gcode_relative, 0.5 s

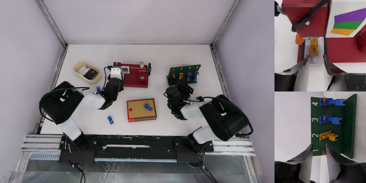R 329 -268 120, 78 -60 -16, -24 -6 -97, 24. L 368 114 80, 94 -7 -32, -8 -100 0, 23. Camera -147 -22 874, 48 2 -88, 2 -100 -1

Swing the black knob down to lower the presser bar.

T1 G91 G1 X0.0 Y0.0 Z0.0 A0.0 B0.0 C0.0 S23.3
T2 G91 G1 X-14.8 Y0.7 Z2.7 A0.0 B0.0 C0.0 S22.2
